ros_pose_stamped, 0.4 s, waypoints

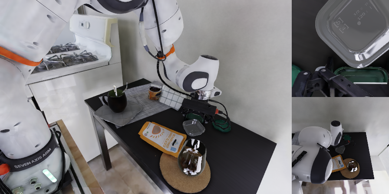R 624 -164 -1, 0 0 -100, -35 94 0, 89. Camera 71 -422 511, 55 64 -54, 76 -65 1
pose: {position: {x: 0.6236, y: -0.1645, z: -0.0009}, orientation: {x: -0.178, y: 0.984, z: -0.002, w: 0.001}}
gripper: {position: 0.0894}

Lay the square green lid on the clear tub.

pose: {position: {x: 0.6323, y: -0.1603, z: -0.0006}, orientation: {x: -0.178, y: 0.984, z: -0.001, w: -0.002}}
